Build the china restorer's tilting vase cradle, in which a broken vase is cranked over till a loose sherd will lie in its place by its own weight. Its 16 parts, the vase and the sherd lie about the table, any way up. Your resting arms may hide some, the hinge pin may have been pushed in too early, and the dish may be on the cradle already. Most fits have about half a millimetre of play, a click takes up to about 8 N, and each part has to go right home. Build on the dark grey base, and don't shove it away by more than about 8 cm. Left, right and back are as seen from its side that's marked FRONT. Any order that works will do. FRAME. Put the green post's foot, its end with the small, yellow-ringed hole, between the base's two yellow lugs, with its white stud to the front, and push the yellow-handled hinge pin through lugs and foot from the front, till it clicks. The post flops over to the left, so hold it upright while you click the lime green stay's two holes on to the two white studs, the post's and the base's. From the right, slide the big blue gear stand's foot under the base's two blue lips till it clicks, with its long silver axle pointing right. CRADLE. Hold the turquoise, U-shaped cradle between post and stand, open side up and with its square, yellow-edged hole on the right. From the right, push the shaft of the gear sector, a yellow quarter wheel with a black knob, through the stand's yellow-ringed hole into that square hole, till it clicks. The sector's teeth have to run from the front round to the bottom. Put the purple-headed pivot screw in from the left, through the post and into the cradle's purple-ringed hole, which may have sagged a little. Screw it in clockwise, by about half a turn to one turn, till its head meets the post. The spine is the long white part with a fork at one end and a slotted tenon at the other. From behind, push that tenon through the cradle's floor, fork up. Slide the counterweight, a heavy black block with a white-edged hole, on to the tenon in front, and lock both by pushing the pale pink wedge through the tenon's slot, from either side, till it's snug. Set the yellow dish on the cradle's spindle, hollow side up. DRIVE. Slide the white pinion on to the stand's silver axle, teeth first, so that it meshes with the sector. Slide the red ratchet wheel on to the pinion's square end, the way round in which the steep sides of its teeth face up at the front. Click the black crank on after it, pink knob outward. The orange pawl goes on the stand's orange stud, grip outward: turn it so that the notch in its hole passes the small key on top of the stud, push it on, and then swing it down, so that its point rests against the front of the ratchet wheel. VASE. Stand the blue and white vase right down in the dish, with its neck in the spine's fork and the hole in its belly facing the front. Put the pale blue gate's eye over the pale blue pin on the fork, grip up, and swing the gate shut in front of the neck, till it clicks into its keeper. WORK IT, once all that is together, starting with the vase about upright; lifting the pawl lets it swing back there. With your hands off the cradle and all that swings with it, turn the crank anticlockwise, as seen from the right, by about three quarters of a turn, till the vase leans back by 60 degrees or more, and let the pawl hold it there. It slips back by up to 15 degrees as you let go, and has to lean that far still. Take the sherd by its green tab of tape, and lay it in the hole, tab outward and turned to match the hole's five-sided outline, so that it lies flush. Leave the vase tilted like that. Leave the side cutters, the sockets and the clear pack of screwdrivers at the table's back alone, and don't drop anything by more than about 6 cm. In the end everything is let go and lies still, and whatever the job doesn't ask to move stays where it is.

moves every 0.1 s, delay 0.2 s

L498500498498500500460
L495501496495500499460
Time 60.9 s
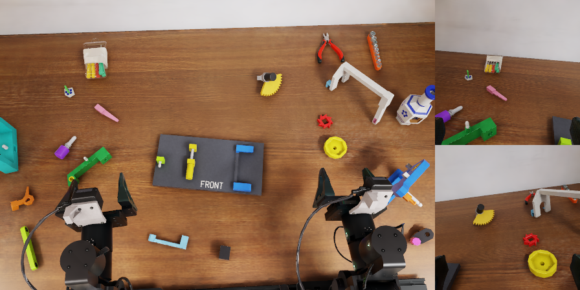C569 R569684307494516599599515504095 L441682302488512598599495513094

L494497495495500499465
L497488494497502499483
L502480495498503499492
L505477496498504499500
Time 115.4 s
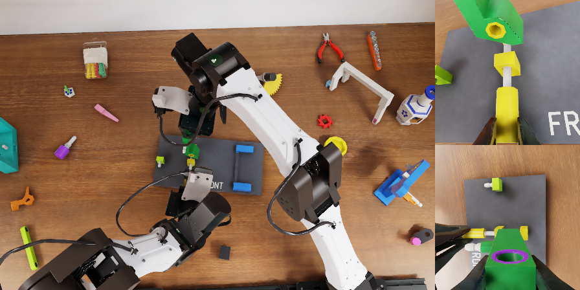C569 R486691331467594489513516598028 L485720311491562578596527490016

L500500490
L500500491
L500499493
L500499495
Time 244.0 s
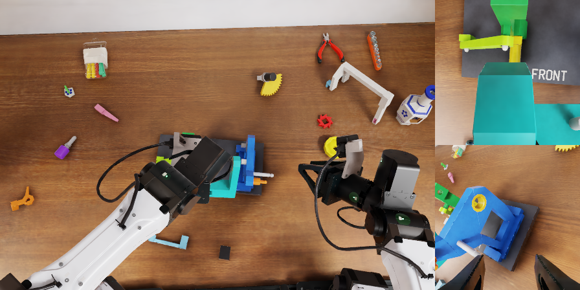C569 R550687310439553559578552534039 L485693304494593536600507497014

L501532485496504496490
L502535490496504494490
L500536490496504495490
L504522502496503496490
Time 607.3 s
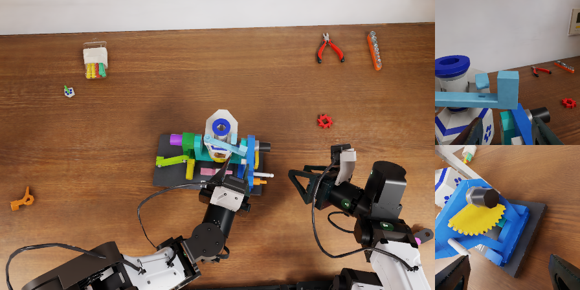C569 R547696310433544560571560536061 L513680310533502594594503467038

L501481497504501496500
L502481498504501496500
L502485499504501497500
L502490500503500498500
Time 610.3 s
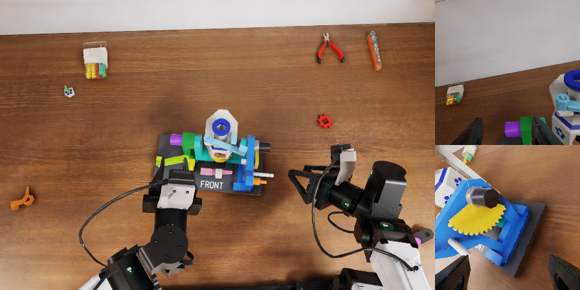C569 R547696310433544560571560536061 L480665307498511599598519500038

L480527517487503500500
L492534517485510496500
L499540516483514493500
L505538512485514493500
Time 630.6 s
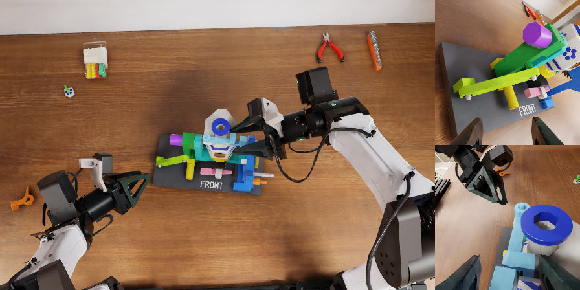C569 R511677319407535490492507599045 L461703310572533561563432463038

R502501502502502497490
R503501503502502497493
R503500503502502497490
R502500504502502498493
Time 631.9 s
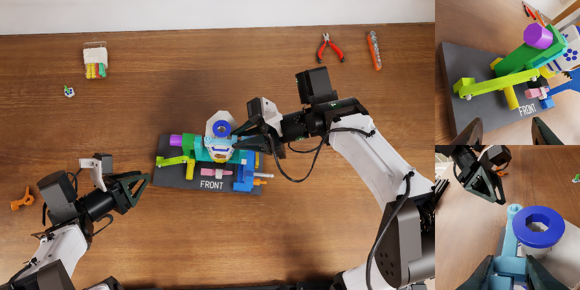C569 R511677320407535490492507599024 L461703310572533561563432463038

R502499504
R501499504
R501499503
R500499503
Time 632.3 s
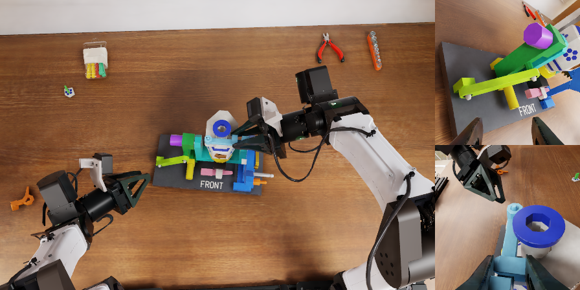C569 R511677320407536491492506600024 L461703310572533561563432463038

R500499502
R500499502
hold
R500499501500501500514
R500500501500501500514
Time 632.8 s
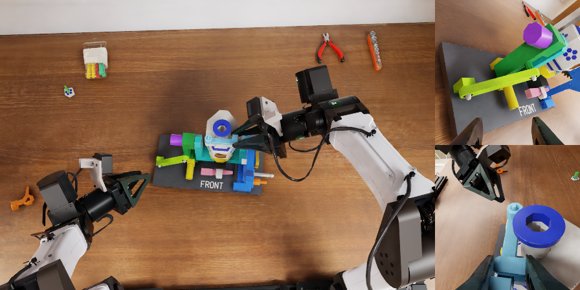C569 R511677320408537491493506600024 L461703310572533561563432463038

R500499500500500501510
hold
hold
hold
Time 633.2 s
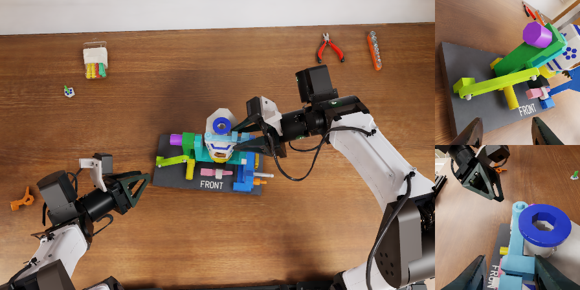C569 R511677320408538491493506600037 L461703310572533561563432463038

R504498500
R507497499
R512495500
R513492500
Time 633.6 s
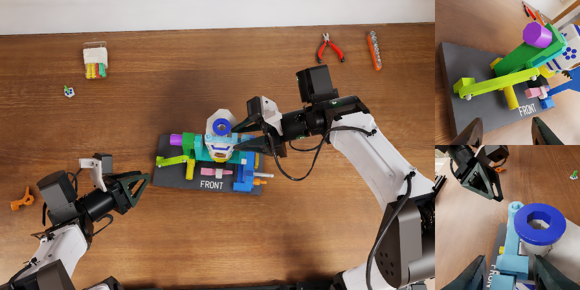C569 R511677321408538492494506600037 L461703310572533561563432463038

R509492502503498502500
R507493502504498502500
R506494501503498502500
R507494500502498503500
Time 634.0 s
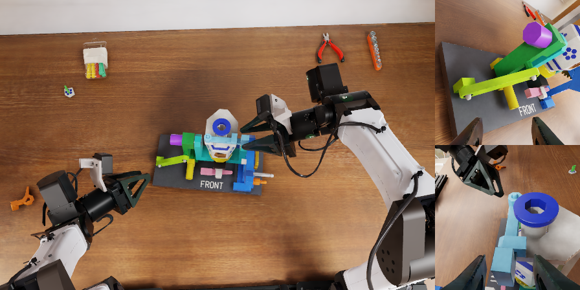C569 R516676321408539492495509600037 L461703310572533561563432463038

R507493501503498503500
R507493501503498503500
R506492501503497503500
R504492501503497504500
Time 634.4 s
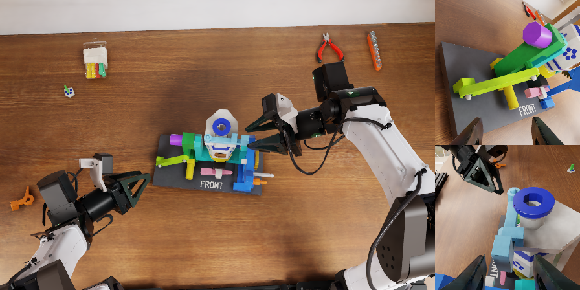C569 R519675321409540492495508600037 L461703310572533561563432463038

R501494502503498504500
R499495501503498504500
R498494500501499504500
R498494500501499504500
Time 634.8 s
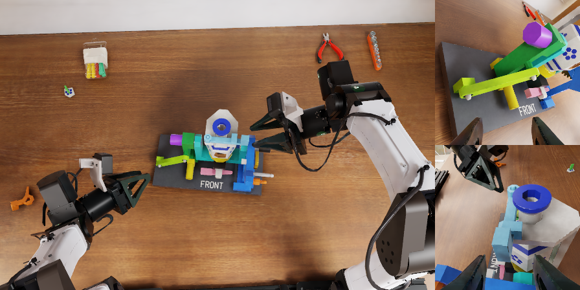C569 R521675321409540492494507600037 L461703310572533561563432463038

R498494499500499504500
R498495499500499503500
R499497500
hold
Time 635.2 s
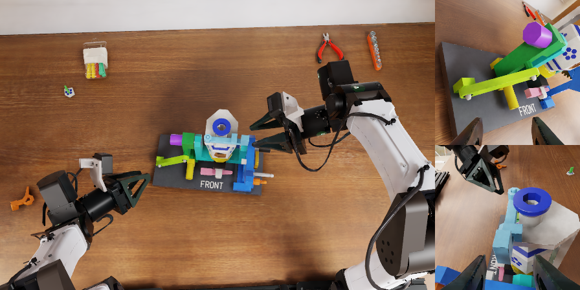C569 R520674321408539491493506600037 L461703310572533561563432463038

hold
hold
hold
hold
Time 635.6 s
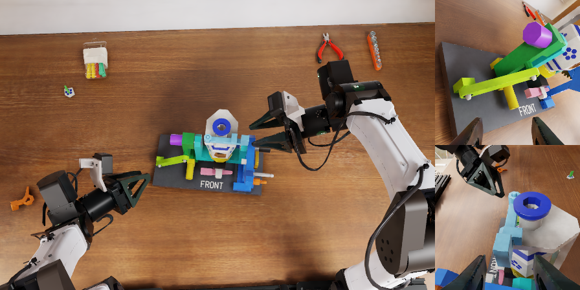C569 R520673321408537491493506600037 L461703310572533561563432463038

R514503506500502496505
R527506512500503492505
R532509516503504491500
R533517517505503487500
R533523516504503484500
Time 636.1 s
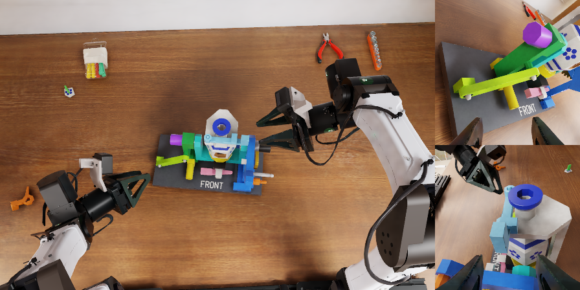C569 R525673323408539493496510599041 L461703310572533561563432463038

R532525516502503482500
R535527514500504481500
R537527513499505480500
R537527512499505481500
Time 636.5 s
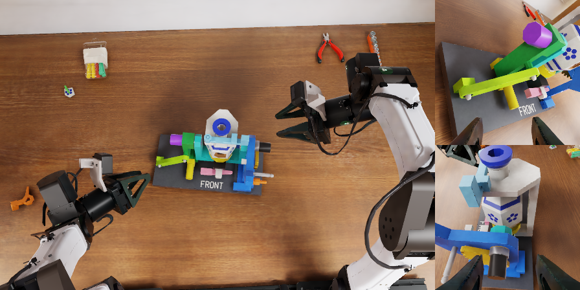C569 R536678329414550499503507600041 L461703310572533561563432463038

R538526511498505481500
R540527510497505480500
R540525510497505481500
R542525508496505480500
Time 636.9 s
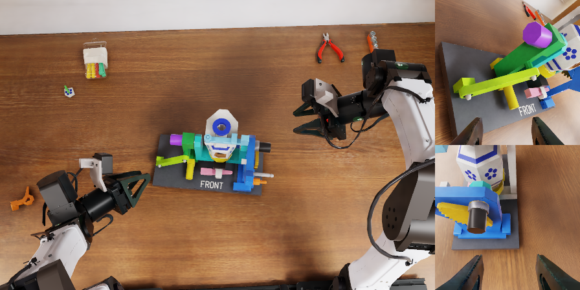C569 R547684334423564504511507599041 L461703310572533561563432463038

R544524506496506480500
R544523505496506481500
R545522505495506481500
R546522505495506481500
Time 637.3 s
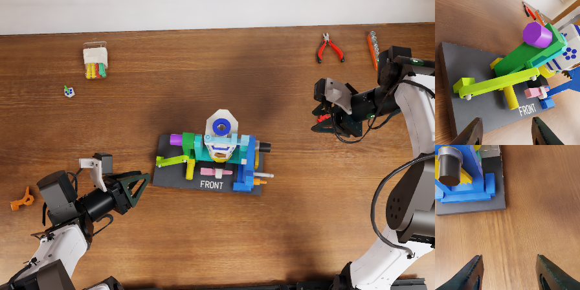C569 R559690337435576507518507598041 L461703310572533561563432463038

R546521503495506481500
R547520500494507481500
R548518500494507481500
R548518499494508481500
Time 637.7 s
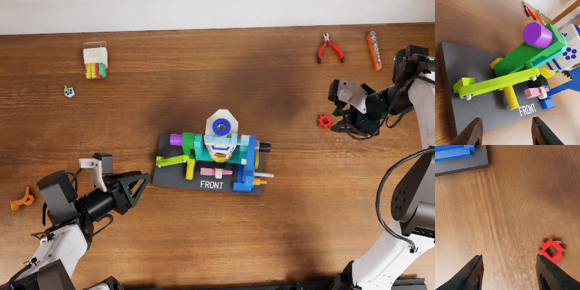C569 R573696340448585508525506597041 L461703310572533561563432463038

R549517498493508481500
R550516496493508481500
R550515496493508481500
R551514494493508481500
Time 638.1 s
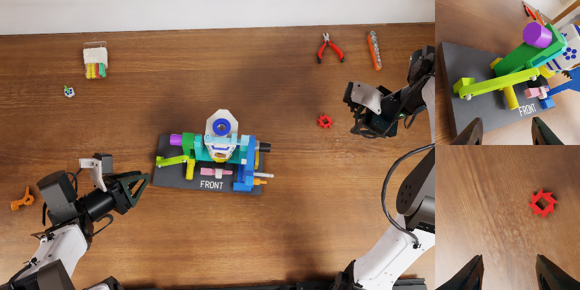C569 R587700340463593507534506594041 L461703310572533561563432463038

R551513493493508481500
R551512491493508481500
R552511490492508481500
R552510490492508481500
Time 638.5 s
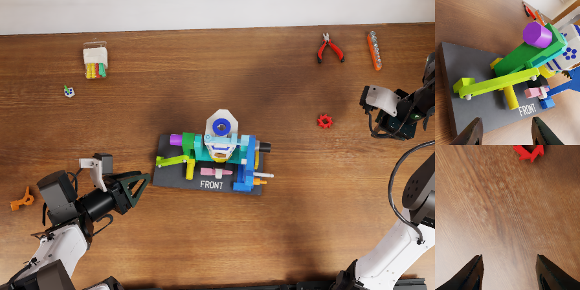C569 R601703338477597504542506591041 L461703310572533561563432463038

R552510489492508481500
R552508486492509481500
R552507485492509481500
R552506485492509481500
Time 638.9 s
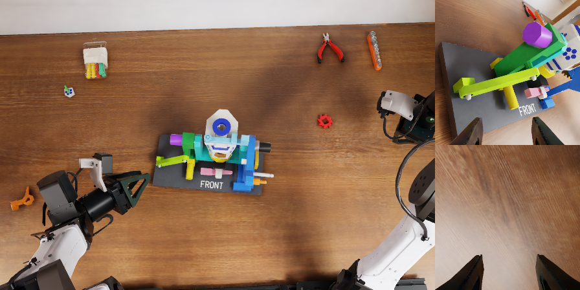C569 R615706336492600498549505587041 L461703310572533561563432463038

R552505483491508481500
R551505482491508481500
R547503483492507482500
R537502486493506485500
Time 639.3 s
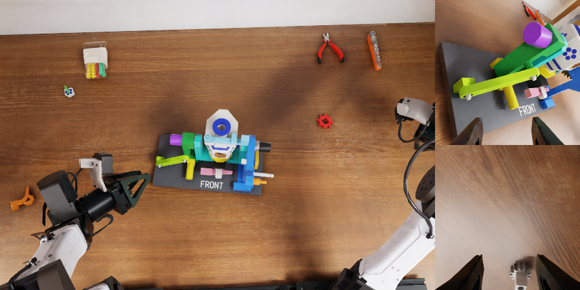C569 R629708331506599491557504582041 L461703310572533561563432463038

R531504488494505487500
R527506489495504488500
R524507489495504490500
R520508488494504491500
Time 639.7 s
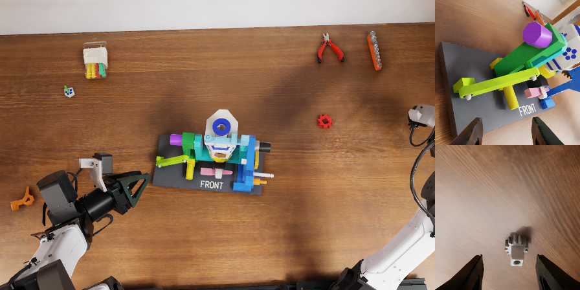C569 R639709328515598487561501579041 L461703310572533561563432463038

R517509488494503493500
R515509490495503493500
R513508490496502493500
R512508490496502494500
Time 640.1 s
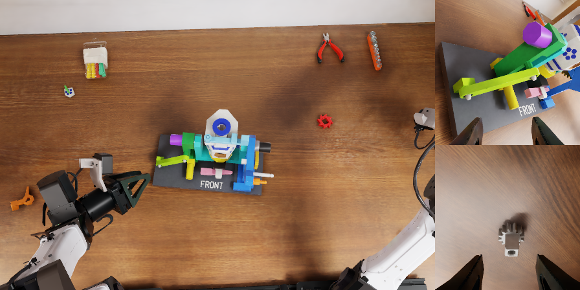C569 R644710326520597484563500577041 L461703310572533561563432463038

R510509487494502495500
R509510487494502496500
R507510489494502496500
R505509490495501497500
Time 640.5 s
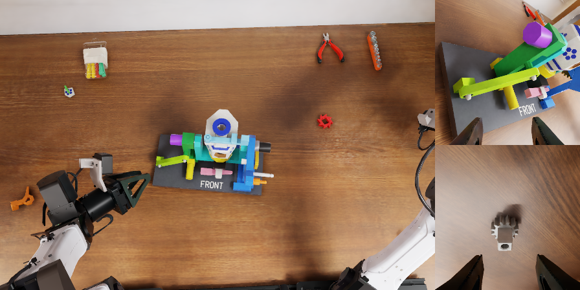C569 R647711325523596484564497576041 L461703310572533561563432463038

R503507492495501497500
R503507492496501497500
R503507492496501497500
R503507492496501497500
R501506492496501498500
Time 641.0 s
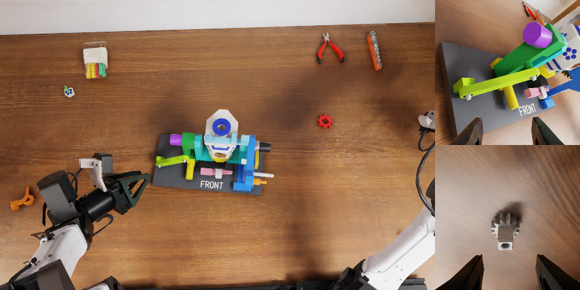C569 R648711325524596483565498576041 L461703310572533561563432463038

R501504494497501498500
R501502497
hold
hold
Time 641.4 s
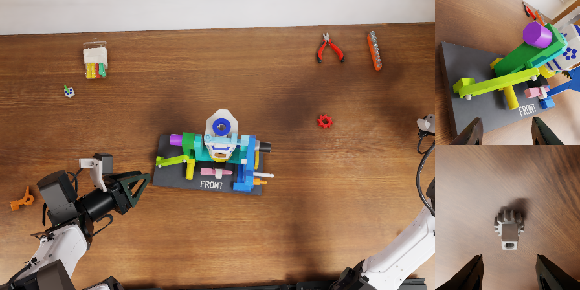C569 R649713323526594480565499576041 L461703310572533561563432463038

hold
hold
R501507499
R503513498
R503515496
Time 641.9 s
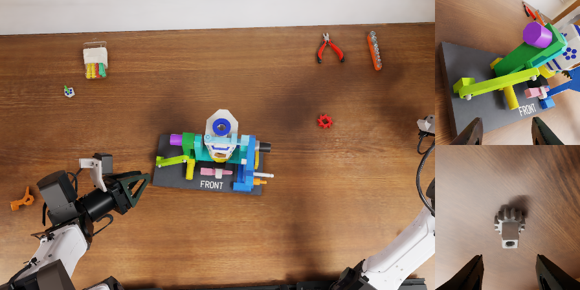C569 R649713323526594479566498576041 L461703310572533561563432463038

R504514495
R504511496
R503509497
R501506498
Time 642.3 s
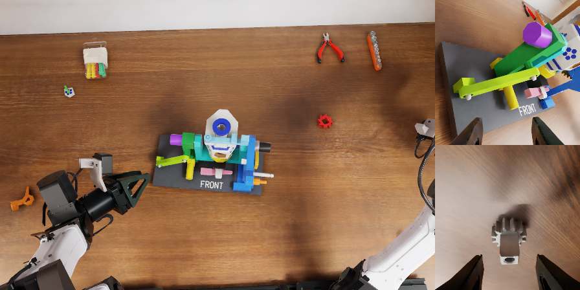C569 R650718322526594479566498575041 L461703310572533561563432463038

R501505498
R502506498
R503507497
R503508497
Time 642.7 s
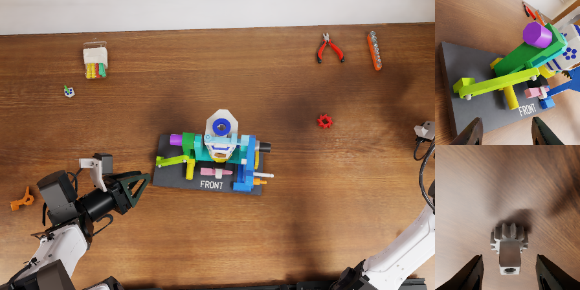C569 R651720321526594479567498575041 L461703310572533561563432463038

R502507497
R501505498
R500503499
hold
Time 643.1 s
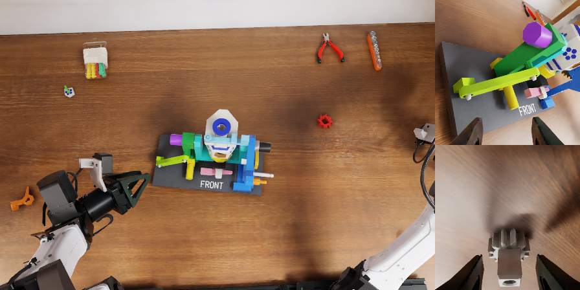C569 R651723321526594479567498574041 L461703310572533561563432463038

hold
hold
R501500499500498501464
R501500499500498501464
R500500499501499501486
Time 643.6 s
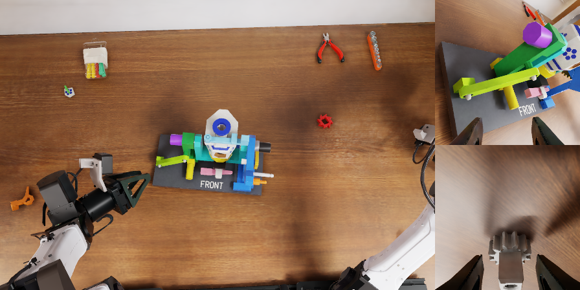C569 R651723321526594479566498575030 L461703310572533561563432463038

R500500500501499501491
R500500500501500500491
R500500499501500500491
hold
